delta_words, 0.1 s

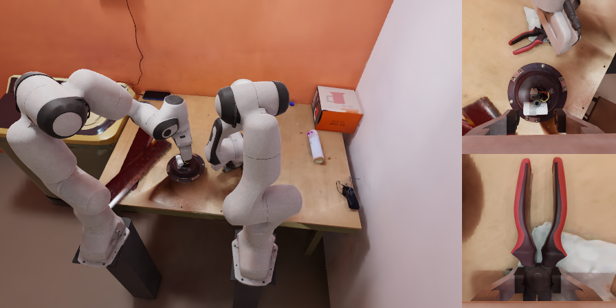R 0 1116 880, 0 100 -1, 69 1 73, 28. L -202 963 834, 0 100 0, 36 0 -93, 44. Camera 1138, 1 76 64, 100 -1 0

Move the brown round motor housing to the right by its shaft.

R right 0 tipaway 0 close 28 L right 2 down 1 away 1 tipaway 0 close 1
